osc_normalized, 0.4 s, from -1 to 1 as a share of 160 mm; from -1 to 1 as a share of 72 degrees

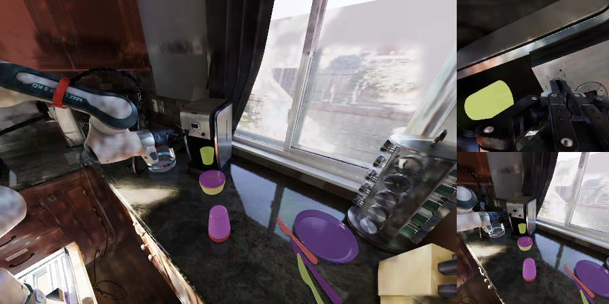R 594 172 243, 99 6 -12, 13 -39 91, 8. Camera 218 -415 504, 67 57 -48, 65 -76 0

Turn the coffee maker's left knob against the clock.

[-0.001, -0.001, -0.007, 0.005, 0.006, 0.000, 0.31]
